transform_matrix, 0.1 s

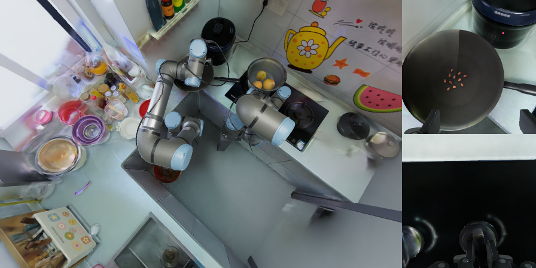R 182 -481 19, 9 0 -100, 62 78 6, 17. L 327 39 335, 48 1 -88, 3 -100 1, 87. Camera -344 -14 1161, 25 3 -97, 4 -100 -2
right matrix: -0.776 0.624 0.088 0.182 0.627 0.779 0.001 -0.481 -0.068 0.056 -0.996 0.019; gripper: 0.017
left matrix: 0.878 0.035 0.477 0.327 0.033 -0.999 0.012 0.039 0.477 0.006 -0.879 0.335; gripper: 0.087

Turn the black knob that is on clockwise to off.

right matrix: -0.762 0.643 0.080 0.182 0.645 0.764 -0.002 -0.481 -0.063 0.050 -0.997 0.018
left matrix: 0.878 0.035 0.477 0.327 0.034 -0.999 0.011 0.039 0.477 0.007 -0.879 0.336
